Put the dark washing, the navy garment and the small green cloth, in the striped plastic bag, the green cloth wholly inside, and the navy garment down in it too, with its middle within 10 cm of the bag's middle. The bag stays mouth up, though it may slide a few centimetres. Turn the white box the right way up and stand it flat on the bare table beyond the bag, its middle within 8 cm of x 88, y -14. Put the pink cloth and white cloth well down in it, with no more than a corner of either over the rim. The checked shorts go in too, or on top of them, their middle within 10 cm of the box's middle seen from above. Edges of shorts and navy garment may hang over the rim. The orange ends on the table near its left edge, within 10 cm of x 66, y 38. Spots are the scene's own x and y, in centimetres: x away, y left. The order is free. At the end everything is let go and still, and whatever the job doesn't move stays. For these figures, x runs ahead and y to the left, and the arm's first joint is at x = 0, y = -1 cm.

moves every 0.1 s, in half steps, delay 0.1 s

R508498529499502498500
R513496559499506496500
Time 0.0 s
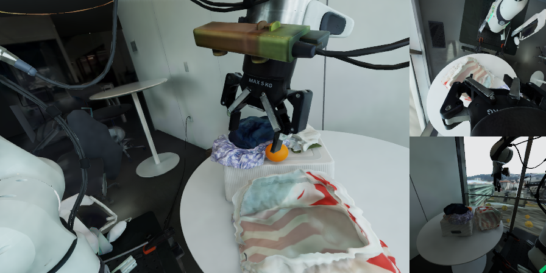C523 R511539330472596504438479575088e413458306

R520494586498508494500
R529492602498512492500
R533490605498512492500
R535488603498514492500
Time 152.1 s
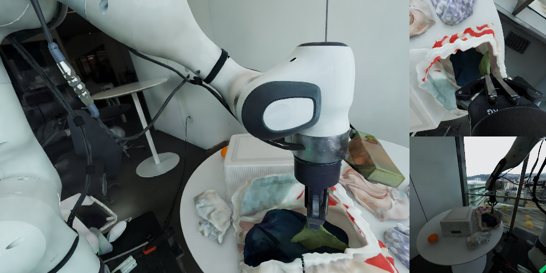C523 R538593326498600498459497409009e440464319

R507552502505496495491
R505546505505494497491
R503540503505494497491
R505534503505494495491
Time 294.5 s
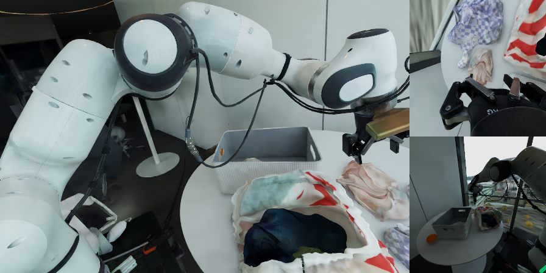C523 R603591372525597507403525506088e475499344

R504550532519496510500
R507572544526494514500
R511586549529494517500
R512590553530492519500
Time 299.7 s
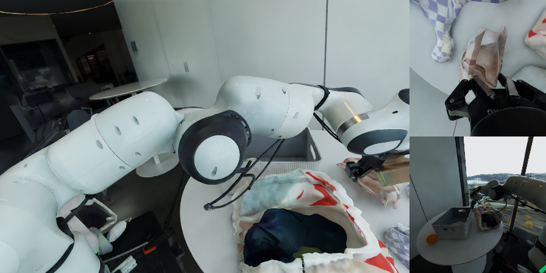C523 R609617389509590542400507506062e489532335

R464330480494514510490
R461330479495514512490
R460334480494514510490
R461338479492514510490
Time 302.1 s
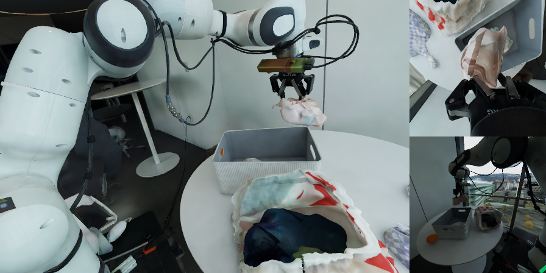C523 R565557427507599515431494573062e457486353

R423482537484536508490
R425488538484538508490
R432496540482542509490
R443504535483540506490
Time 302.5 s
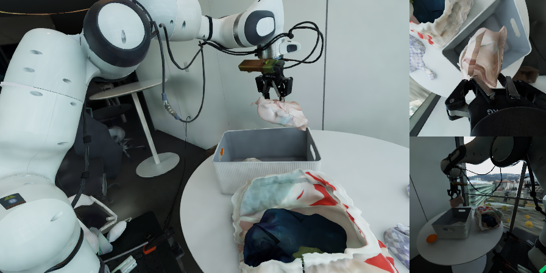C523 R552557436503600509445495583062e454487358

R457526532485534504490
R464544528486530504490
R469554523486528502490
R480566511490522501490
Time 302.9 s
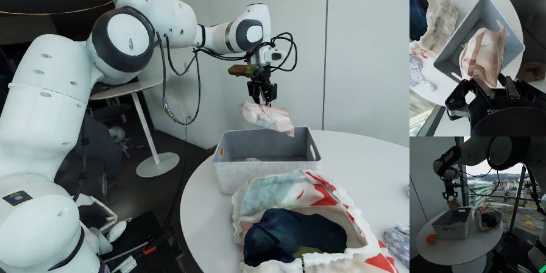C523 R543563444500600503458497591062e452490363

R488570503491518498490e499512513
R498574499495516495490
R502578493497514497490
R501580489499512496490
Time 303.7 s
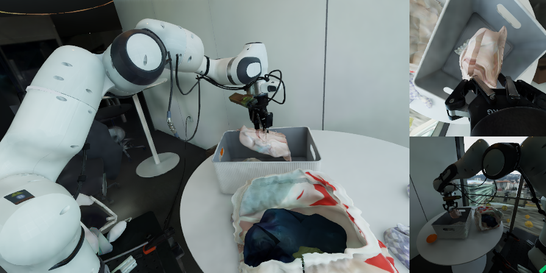C523 R541591446499600499469501595062e454498368

R498550494502510499490
R497544497502510499490
R497540495502510501490
R497546495502510501490
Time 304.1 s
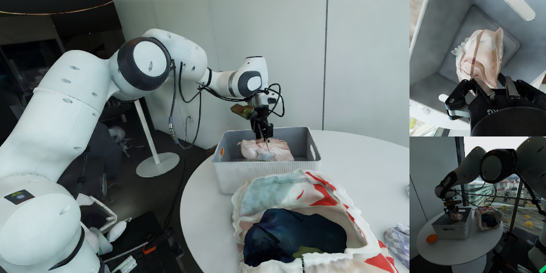C523 R541601446500600498471502596061e454501370

R496540493502510501490
R498536494504508499490
R499524498504508499490
R498514499504506501490
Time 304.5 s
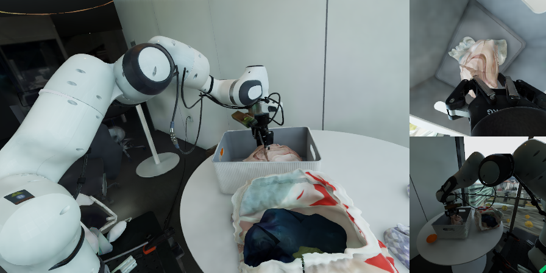C523 R541609445500600497473503596061e455504371

R498508499504506501490
R498506499504506501490
R499506498504506501490
R499508498504506501490
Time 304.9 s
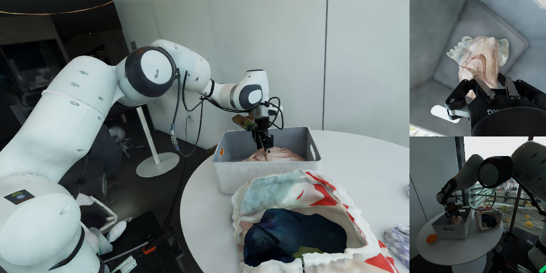C523 R541613445500600497473502596061e455506372

R499506498504506501490
R500500500504506501527
R499496498504506499527
R501492498504506499527
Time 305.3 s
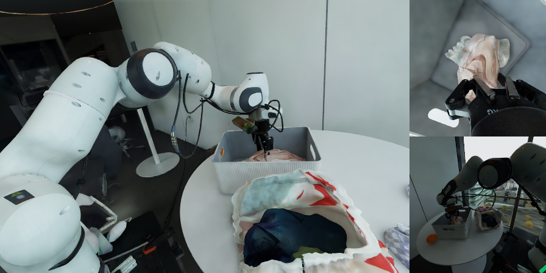C523 R541615445500600498473502596064e456507372

R501490498504506501521
R499490496504506501511
R499490496502506501500
R497490497
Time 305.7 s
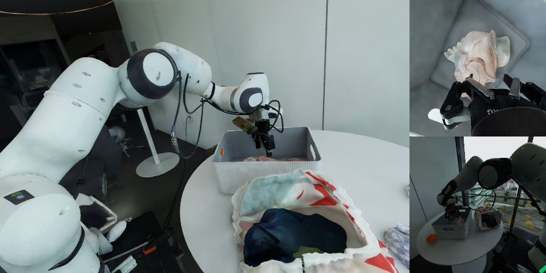C523 R541615445500600498474502597088e456507372

R495490497
R494490500
R493492498
R495494497
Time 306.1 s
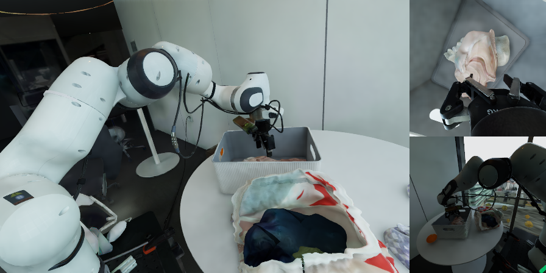C523 R542614445500600499476501597088e456506372

R497496497
hold
hold
hold
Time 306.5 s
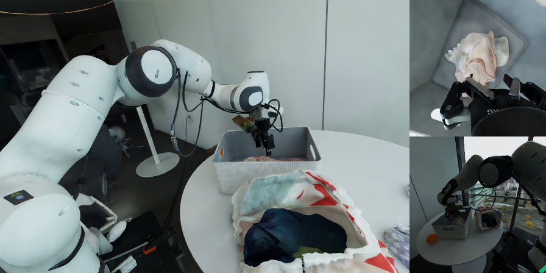C523 R541614445500600499476501597088e456505371

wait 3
R500456500
R500412500
R499372498
R498346492
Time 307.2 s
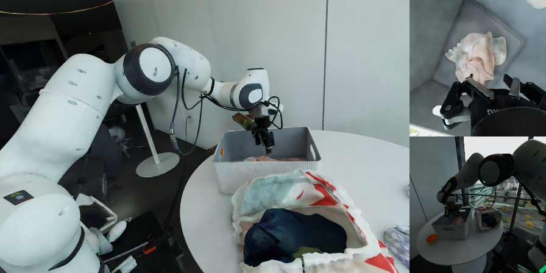C523 R541608446500600501476499597088e455503370

R507344471
R517354454493498498500
R532396432494494493500
R540434415496490491500
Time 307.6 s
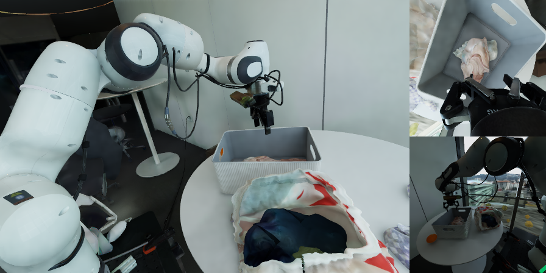C523 R543585444500600503477497597088e453494365

R542466406496486491500
R544490400497484490500
R547502401499484490500
R545508404499484490500
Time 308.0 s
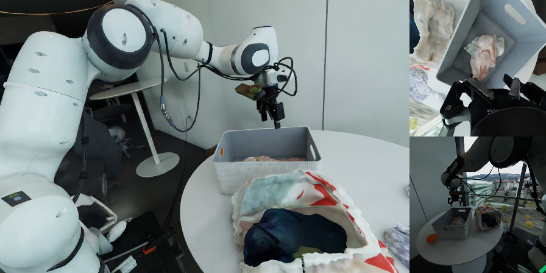C523 R549579433503600504473497596088e452487360

R545508404499484488500
R545506404499484488500
R544504406499486488500
R544502406499486490500
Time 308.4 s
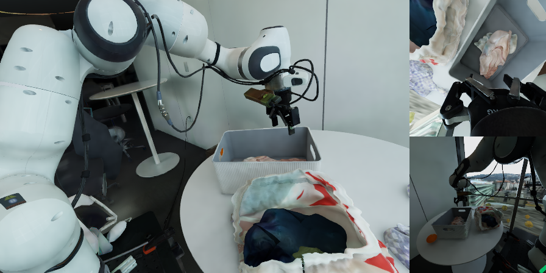C523 R557581419507600506469497595088e453483354

R546502405501484489500
R546502405501484489500
R546502407501486489500
R545502410501486489500
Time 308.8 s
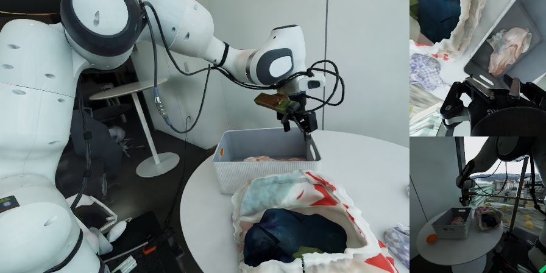C523 R564582406511599507464497593088e454481350

R546502414503486489500
R546502416504486491500
R546502416506486490500
R548502415506486490500
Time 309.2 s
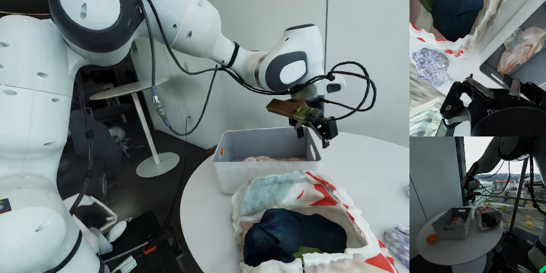C523 R571583392515598509459498591088e455479345

R548504415506486490500
R547504418504486491500
R547504420504486491500
R548502421506484490500
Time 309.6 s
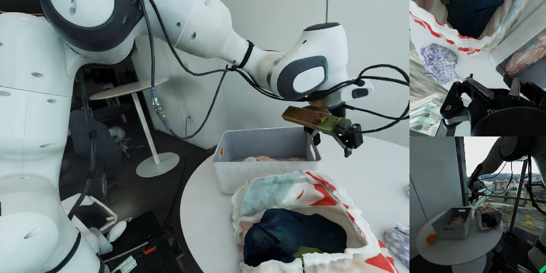C523 R578584379518598512455498589088e458479341

R550504423506484490500
R552504420505486488500
R554506420503486489500
R556508419503486489500
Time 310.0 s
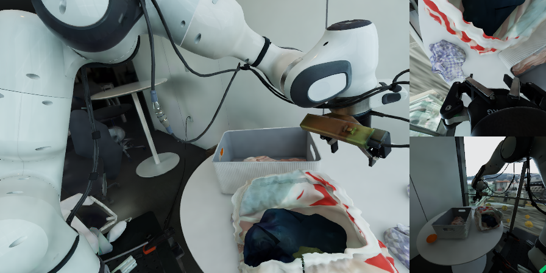C523 R584584366521596516450497587088e461479336

R558512421503486489500
R562514422503486489500
R566514421503486489500
R571514422503486489500
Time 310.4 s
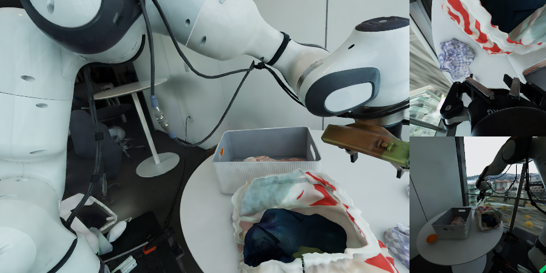C523 R589584353524595519446497584088e464480331

R575514423503486489500
R575514423503486489500
R575516423503486489500
R573516423503484489500
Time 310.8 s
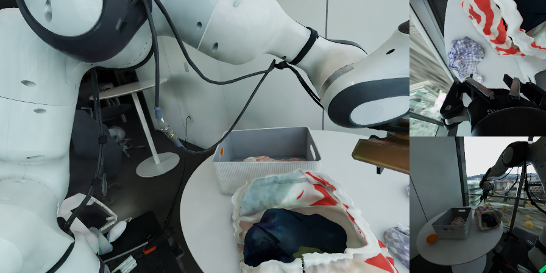C523 R596585340528593522442498582088e468482326

R571516424501484489500
R567514431502484491500
R557512448503486495500
R550512460503488495500
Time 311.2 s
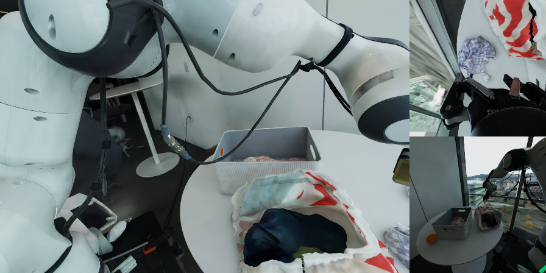C523 R603586327531592525439500579088e472486320

R545512468503488495500
R542512472503490495500
R537510476501490498500
R534510479501490498500
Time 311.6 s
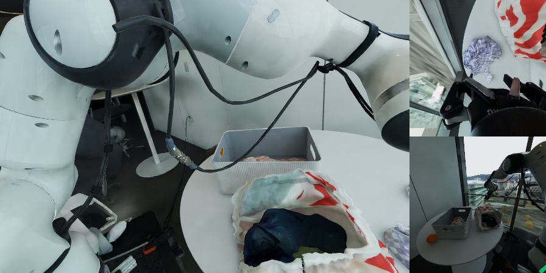C523 R608587321533591526437500578088e475489317

R531508484501490498500
R529508486501490498500
R528510487501492498500
R527510485501492498500
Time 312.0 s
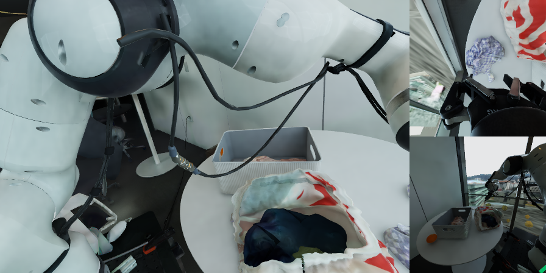C523 R610587318533590527436501577088e477491316

R524510488502492499500
R521510493502492499500
R520508497502492499500
R517508502500492500500
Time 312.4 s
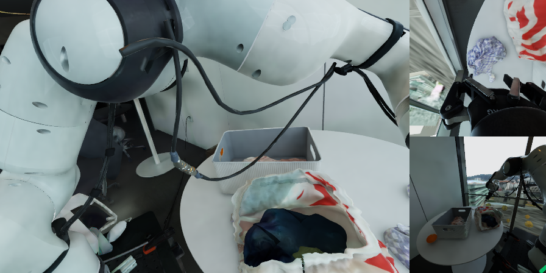C523 R611587316534590528436500577088e478492315

R515508502500492500500
R515508502500494500500
R515508500
R512504499
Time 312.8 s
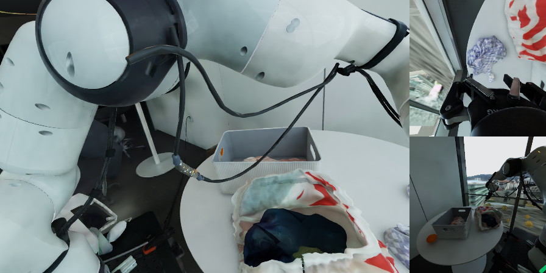C523 R612588317533590529434500575088e479493314

R508502498
R503498497
hold
R498496499
